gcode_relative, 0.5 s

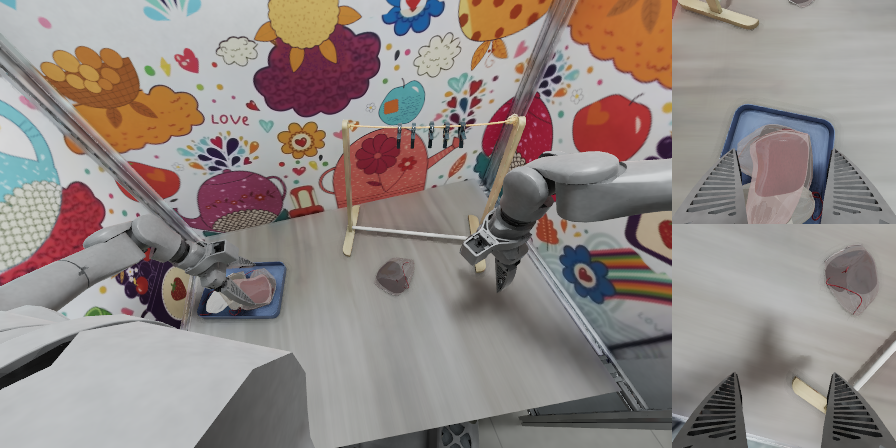R 432 -165 130, 3 -2 -100, 77 64 2, 118. L 305 475 85, 13 -32 -94, -92 -39 0, 118. Base. Head 15 55. Camera 52 41 818, 55 24 -80, 22 -97 -14

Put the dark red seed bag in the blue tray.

T1 G91 G1 X0.0 Y0.0 Z0.0 A0.0 B0.0 C0.0 S119.6
T2 G91 G1 X7.6 Y-167.0 Z-7.8 A-1.9 B-5.0 C-39.3 S120.0
